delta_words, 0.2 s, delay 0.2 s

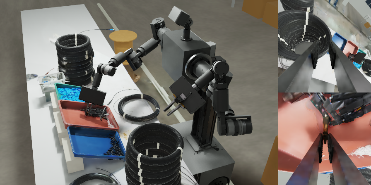R -327 1188 1505, -30 84 -45, 95 31 -7, 8. L 132 855 1094, -73 64 -23, -59 -43 68, 18. Camera 1274, 0 56 83, 100 0 0

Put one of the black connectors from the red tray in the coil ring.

R left 1 up 3 tipaway 0 close 7 L right 0 tipaway 0 close 1
